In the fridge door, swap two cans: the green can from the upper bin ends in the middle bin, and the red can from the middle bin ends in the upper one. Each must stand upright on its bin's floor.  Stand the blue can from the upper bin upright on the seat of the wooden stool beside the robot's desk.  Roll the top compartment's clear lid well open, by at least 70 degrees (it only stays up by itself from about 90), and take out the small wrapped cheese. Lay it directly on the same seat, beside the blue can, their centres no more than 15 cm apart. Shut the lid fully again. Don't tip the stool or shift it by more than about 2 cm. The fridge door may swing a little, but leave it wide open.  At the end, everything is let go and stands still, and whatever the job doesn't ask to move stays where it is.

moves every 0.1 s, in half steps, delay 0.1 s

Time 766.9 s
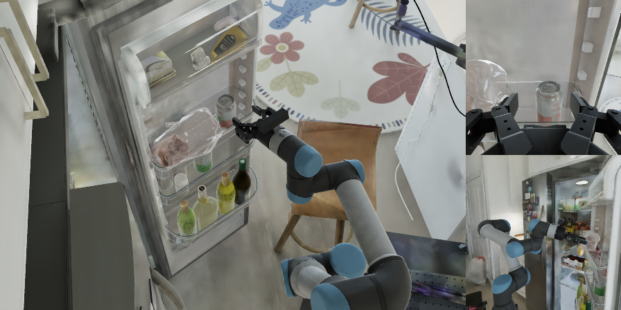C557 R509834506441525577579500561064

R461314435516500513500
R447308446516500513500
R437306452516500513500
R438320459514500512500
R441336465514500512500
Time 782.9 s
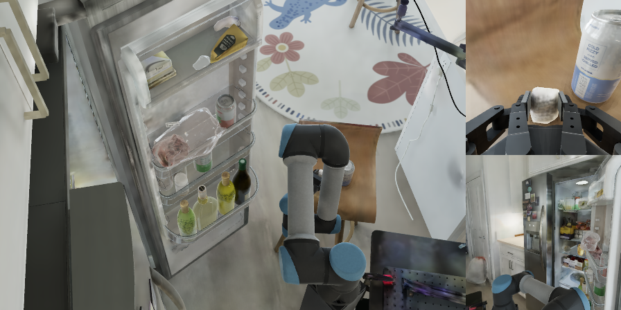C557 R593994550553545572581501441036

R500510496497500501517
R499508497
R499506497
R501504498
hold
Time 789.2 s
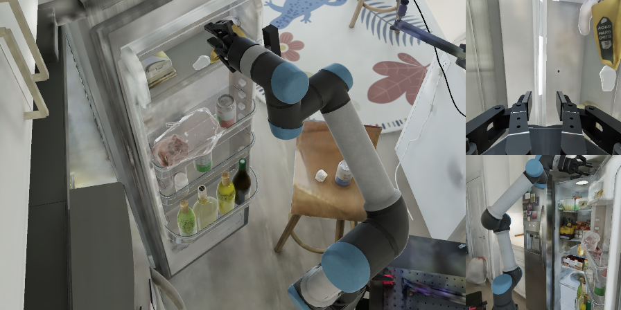C557 R487741495441526576516597479032

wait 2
R491504513
R479508527
R467510542
R460512551
R465516547
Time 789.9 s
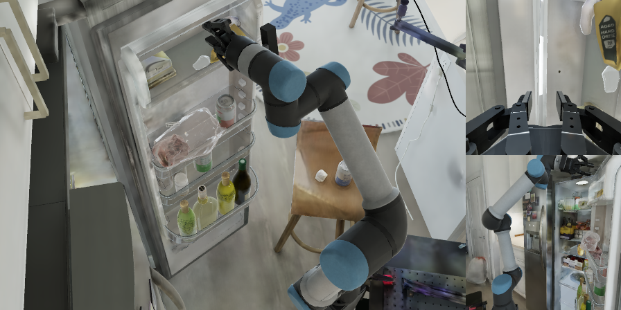C557 R485741497441526576516597479032

R472520537
R485528520
R497532505
R509540491
R517542480504500502500
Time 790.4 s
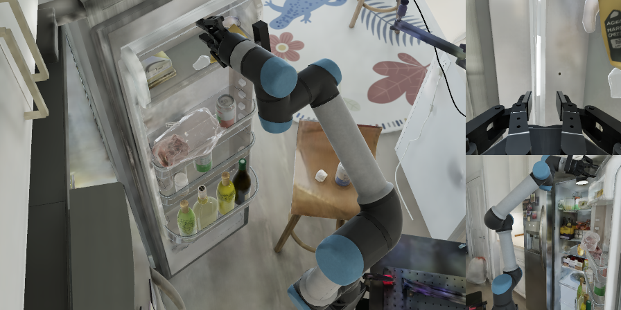C557 R482744501441526576516597480032

R524546472505500503500
R525550468508500506500
R528558467515500510500
R528564467520500515500
R523572473522500518500
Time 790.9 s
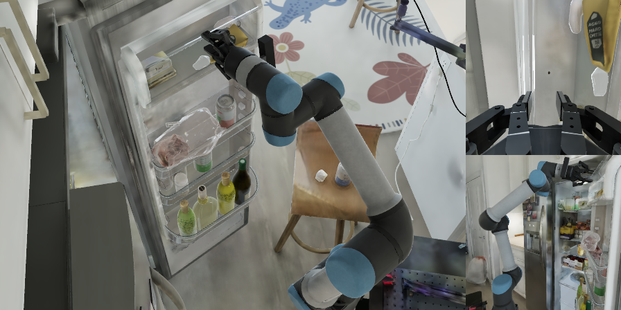C557 R485751497440522577513598483032

R518578478526500520500
R511580488526500520500
R505580496524500519500
R499576502523500516500
R496572507521500515500
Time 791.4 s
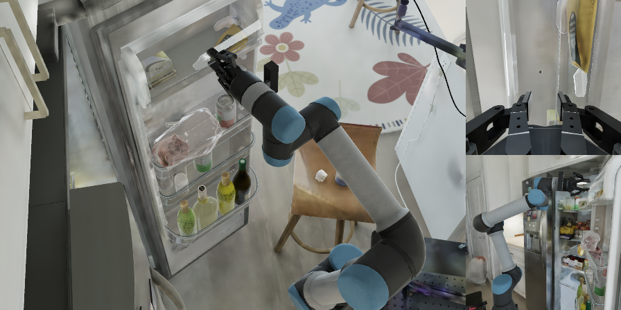C557 R487762494439506579503600495032

R495564509518500514500
R495558509516500513500
R497550505513500509500
R498546504510500507500
R502540501506500505500
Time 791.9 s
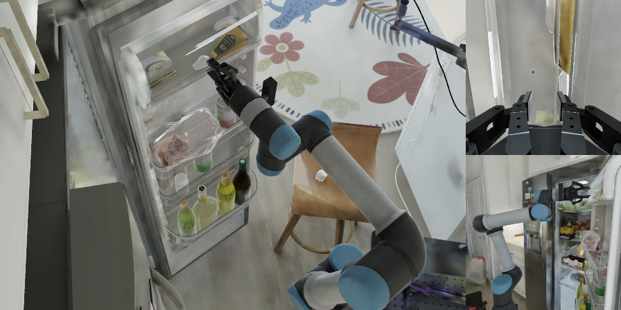C557 R486770495439494579496600505032

R504536497
R504528497
R504518497
R503512499
R503508499
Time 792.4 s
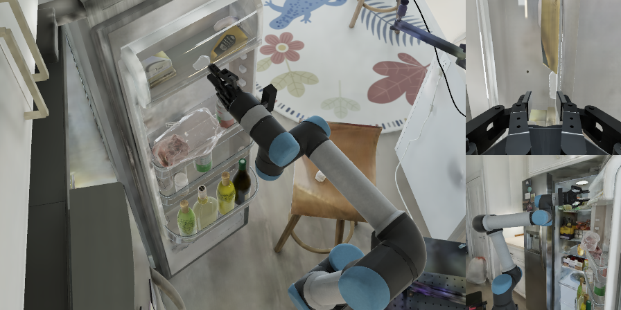C557 R487775495439491579495600507032

R502506501
R502504501
hold
hold
hold
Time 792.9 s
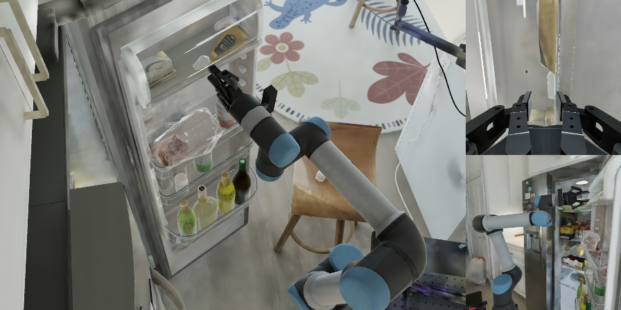C557 R487776495439491579494600507032

hold
R512504486500500500540
R526506471500500500540
R548502446500500500540
R567498427500500500540
R570494426500500500539
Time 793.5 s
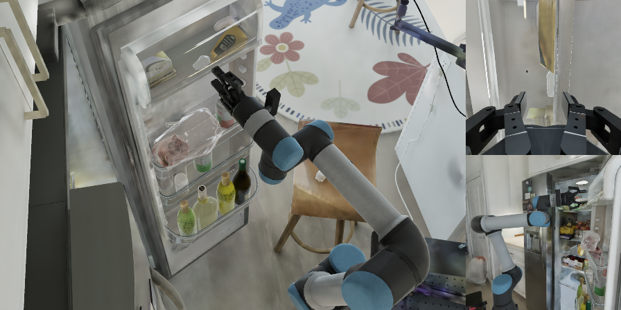C557 R490776491439491579494600507053

R565492430500500500525
R548494450500500500513
R530498468498500499513
R515500483
R506500492
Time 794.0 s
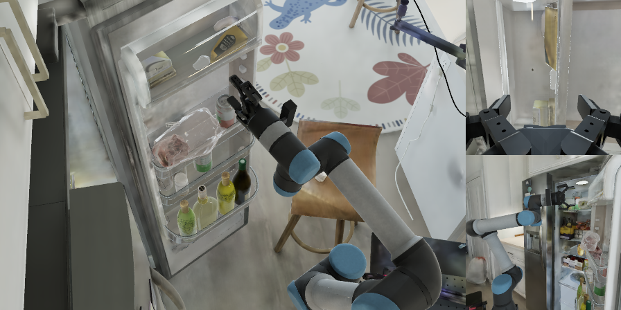C557 R498775482439491579494600507085

hold
hold
hold
hold
hold
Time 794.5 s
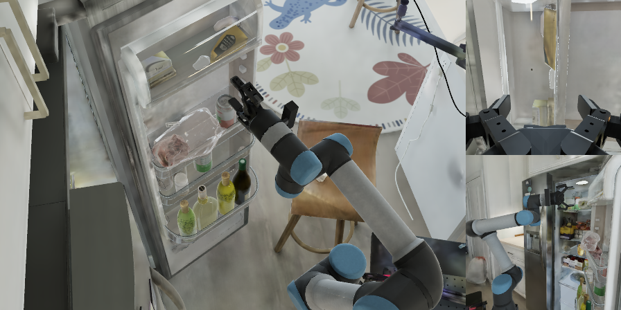C557 R499775482439492579495600506085

hold
hold
hold
hold
hold
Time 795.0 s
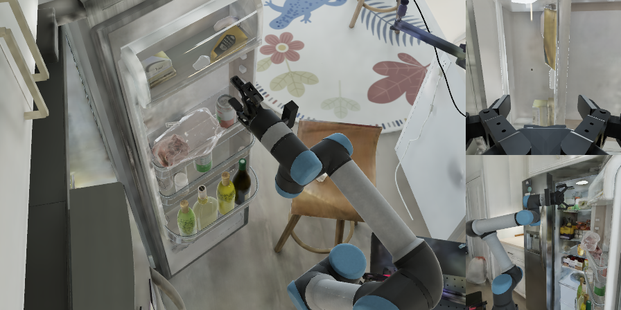C557 R499775482439492579495600506085

hold
hold
hold
hold
hold
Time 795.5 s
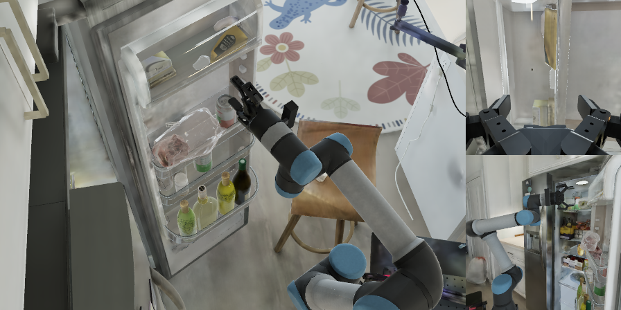C557 R499775482439492579495600506085

hold
hold
hold
hold
hold
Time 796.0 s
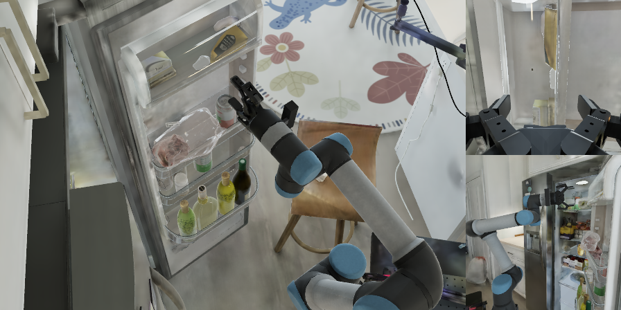C557 R499775482439492579494600506085

done
